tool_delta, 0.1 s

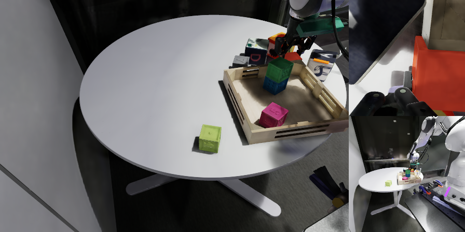R 394 514 763, -1 100 0, -99 0 -15, 60. Camera 547, -6 72 69, 100 8 0

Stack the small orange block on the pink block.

R500500500501500500459
